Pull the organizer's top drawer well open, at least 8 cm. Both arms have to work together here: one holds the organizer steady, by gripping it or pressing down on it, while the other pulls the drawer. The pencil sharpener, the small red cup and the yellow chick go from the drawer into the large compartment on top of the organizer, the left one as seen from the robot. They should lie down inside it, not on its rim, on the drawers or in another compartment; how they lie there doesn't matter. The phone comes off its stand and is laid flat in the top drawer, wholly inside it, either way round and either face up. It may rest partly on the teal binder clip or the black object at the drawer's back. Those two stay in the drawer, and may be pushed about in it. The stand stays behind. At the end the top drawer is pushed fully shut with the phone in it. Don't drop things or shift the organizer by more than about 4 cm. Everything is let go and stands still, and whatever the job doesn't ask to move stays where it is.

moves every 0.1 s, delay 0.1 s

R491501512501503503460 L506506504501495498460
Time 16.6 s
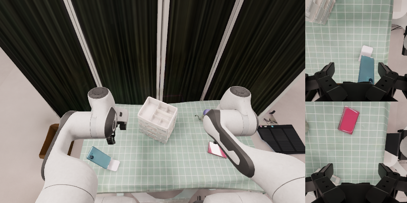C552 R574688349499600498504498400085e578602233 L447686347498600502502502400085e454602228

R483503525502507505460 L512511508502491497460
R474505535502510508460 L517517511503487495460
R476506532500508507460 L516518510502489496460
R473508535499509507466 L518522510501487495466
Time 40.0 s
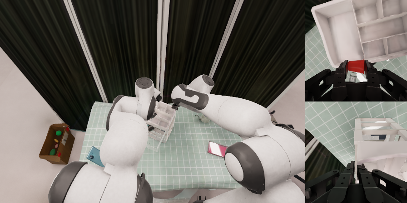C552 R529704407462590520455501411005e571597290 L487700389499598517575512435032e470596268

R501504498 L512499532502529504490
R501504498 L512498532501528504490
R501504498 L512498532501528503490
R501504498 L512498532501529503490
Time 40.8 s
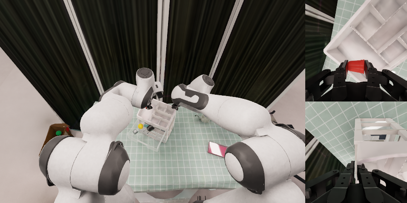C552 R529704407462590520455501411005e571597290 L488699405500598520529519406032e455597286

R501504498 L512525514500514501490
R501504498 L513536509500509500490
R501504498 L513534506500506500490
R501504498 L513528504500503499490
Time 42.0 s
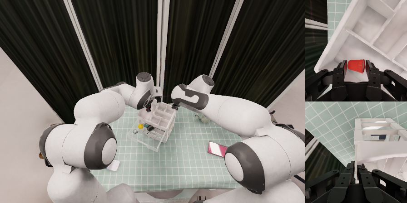C552 R529704407462590520455501411005e571597290 L489712410503598518513518402039e445603299

R501504498 L506500500
R501504498 L504500500
R501504498
R501504498
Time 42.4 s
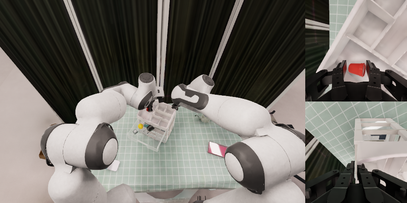C552 R529704407462590520455501411005e571597290 L491711410503598520514520403040e446603299

R501504498 L498501499
R501504498 L498501499
R501504498
R501504498 L499488499
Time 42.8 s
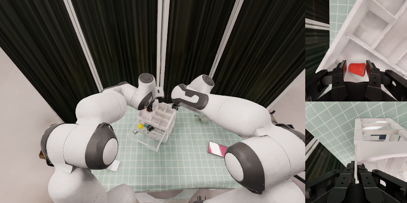C552 R529704407462590520455501411005e571597290 L491712410502598520514520403040e446603299

R501504498 L500477499
R501504498 L498455497
R501504498 L497436493
R501504498 L495445491
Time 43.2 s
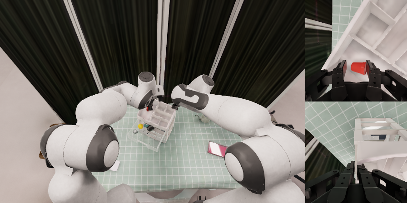C552 R529704407462590520455501411005e571597290 L491707411503598522515521403040e448601296

R501504498 L495461490498502503500
R501504498 L497481489497502503500
R501504498 L500494490496502501500
R501504498 L501499491495502499500
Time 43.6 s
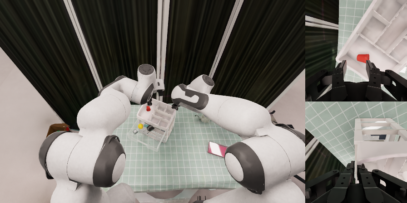C552 R529704407462590520455501411005e571597290 L490695411501597524515524404040e453598289

R501504498 L501500492495502499500
R501504498 L501499494496502499500
R501504498 L501497497
R501504498 L502496500
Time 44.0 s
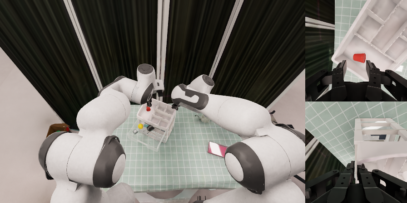C552 R529704407462590520455501411005e571597290 L490696409502598520514520403040e453598289

R501504498 L501497501
R501504498 L501498501
R501504498
R501504498
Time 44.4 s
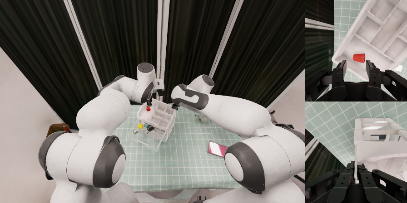C552 R529704407462590520455501411005e571597290 L490695409502598520513519403040e453598288

R501504498
R501504498 L496505489502493501500
R501504498 L492509477504486502500
R501504498 L488512467505479504500
R501504498 L484514460508475507500
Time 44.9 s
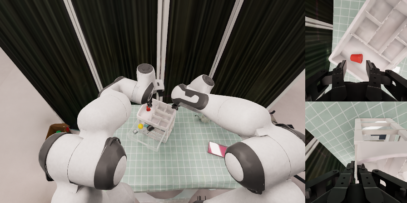C552 R529704407462590520455501411005e571597290 L490696406502598519519518403040e455598286

R501504498 L482514458510473508500
R501504498 L480513458511472508500
R501504498 L480514459511472508500
R501504498 L480514461511472508500
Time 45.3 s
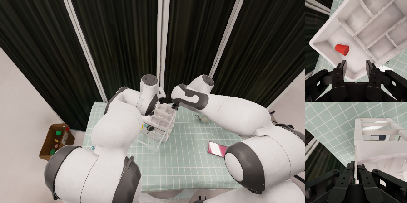C552 R529704407462590520455501411005e571597290 L488701394492598520540522411040e465596275

R501504498 L481516465511474507500
R501504498 L484516470511476507500
R501504498 L486514476511480505500
R501504498 L488514485510485504500
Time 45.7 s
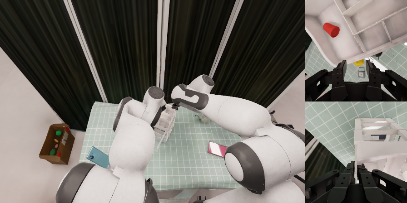C552 R529704407462590520455501411005e571597290 L485706383481596521558529424040e475597265

R501504498 L488513493508489503500
R501504498 L489513498507492502500
R501504498 L490511501506494501500
R501504498 L492510502506495501500
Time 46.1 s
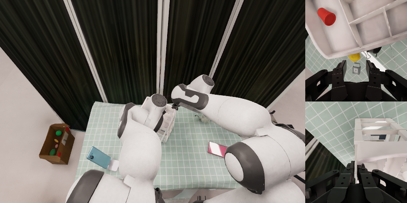C552 R528704407462590520455501411005e571597290 L483710379475594522564533431040e479599261

R501504498 L493510503506495501500
R501504498 L494510503506496501500
R501504498 L494510503506496501500
R501504498 L495507503506497501500
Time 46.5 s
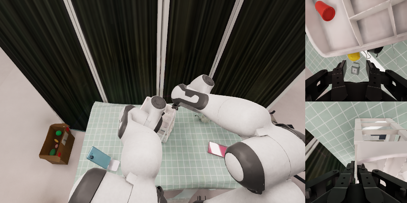C552 R528704407462590520455501411005e571597290 L481713379475594522567534434040e480599262

R501504498 L496504503505498501500
R501504498 L497502504505499501500
R501504498 L497500505505499501500
R501504498 L497500505505499501500
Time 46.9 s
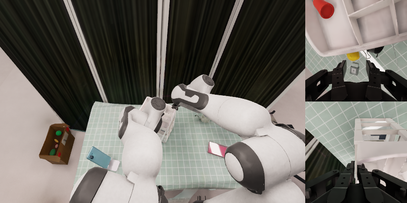C552 R528704407462590520455501411005e571597290 L481714378474594522568534435040e481599263

R501504498 L497500505505499501500
R501504498 L497501503504499501500
R501504498 L498501501
R501504498
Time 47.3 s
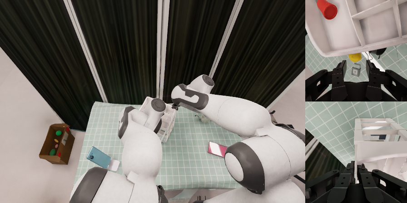C552 R528704407462590520455501411005e571597290 L480714380474593525568536437040e481599263

R501504498
R501504498
R502504498
R501504498
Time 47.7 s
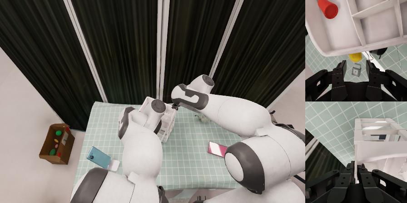C552 R528704407462590520455501411005e571597290 L480714380473593526568537437040e481599262

R501504498
R501504498
R501504498
R501504498 L498509503501501499500
R501504498 L496518506502502499500
R502504498 L494526508503502498500
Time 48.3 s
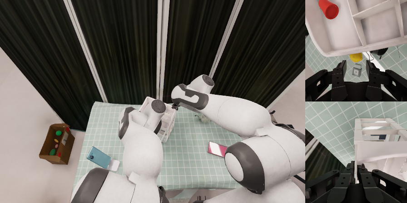C552 R528704407462590520455501411005e571597290 L480715380473592527568539437040e481600263

R501504498 L494531508502502496500
R502504498 L496527507501501495500
R502504498 L499522507500501495500
R501504498 L502515506499500496500
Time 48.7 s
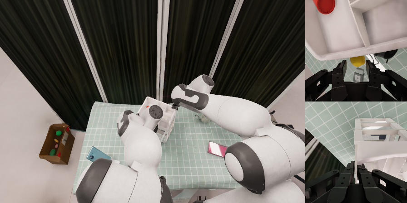C552 R528704407462590520455501411005e571597290 L477723382472591531566541438040e482600269

R501504498 L504510505499500496500
R502504498 L505505504499500497500
R502504498 L505501504499500497500
R502504498 L505499504
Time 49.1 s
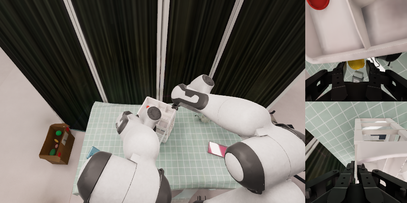C552 R528704407462590520455501411005e571597290 L476726382473591530567540437040e481600272

R502504498 L505498504500500497500
R502504498 L505498504500500497460
R502504498 L505499503499500497460
R502504498 L503499502499500498464
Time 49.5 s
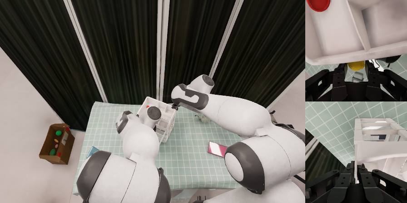C552 R528704407461590520455501411005e571597290 L476726383474592531567540438032e481600273

R502504498 L502500501499500499473
R502504498 L501500499499500500473
R502504498 L500501499499500500473
R502504498
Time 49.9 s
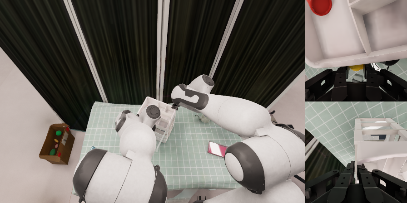C552 R528704407461590520455501411005e571597290 L477726384476592530568538437027e479600274

R502504498
R502504498
R502504498 L498500499
R502504498 L501490495
R502504498 L503479491
R502504498 L504460488
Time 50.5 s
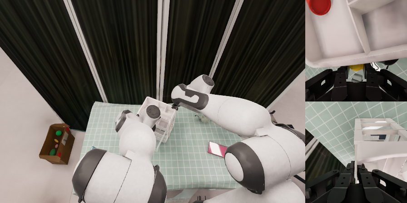C552 R528704407461590520455501411005e571597290 L477725383476592530568538437027e479599273

R502504498 L505445486
R502504498 L505434486
R502504498 L505426486503501502490
R502504498 L504442489503501502490
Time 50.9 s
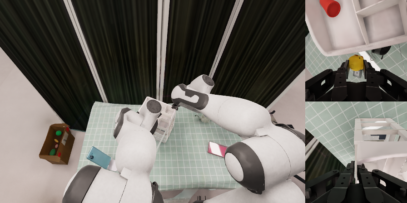C552 R528704407461590520455501411005e571597290 L479713380477593527569536437027e478598262

R502504498 L502461491503502501490
R502504498 L501480493
R502504498 L500491495
R502504498 L499496496
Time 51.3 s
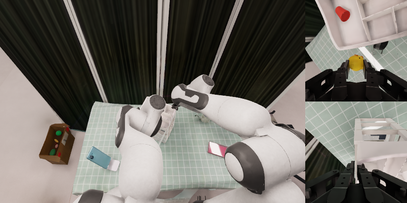C552 R528704407461590520455501411005e571597290 L479702379474592530567539437027e480600252

R502504498 L500497496
R502504498 L500497496
R502504498 L501497496
R502504498 L501497497
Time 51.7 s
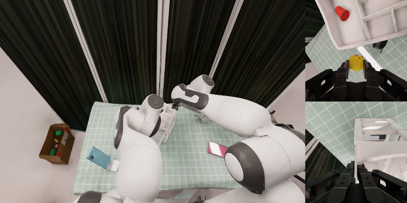C552 R528704407461590520455501411005e571597290 L479701378476593529568537437027e480600251

R502504498 L500498498
R502504498
R502504498
R502504498
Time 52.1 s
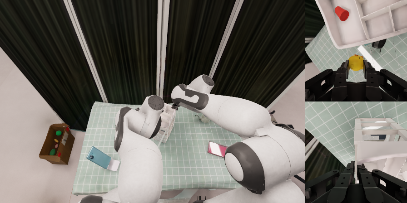C552 R528704407461590520455501411005e571597290 L480701377476592530567538437026e481601249

R502504498
R502504498
R502504498
R502504498
R502504498
R502504498
R502504498 L502499509499507503490
R502504498 L503498516498514505490
R502504498 L505496523497520508490
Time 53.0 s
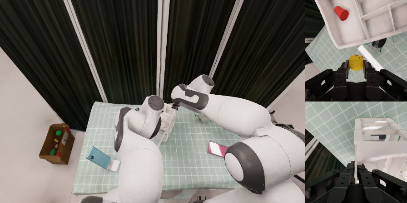C552 R528704407461590520455501411005e571597290 L479701377475592530565539435026e480601250

R502504498 L507495528497523509490
R502504498 L509496532497524509490
R502504498 L510496533497525509490
R502504498 L511497534497525508490
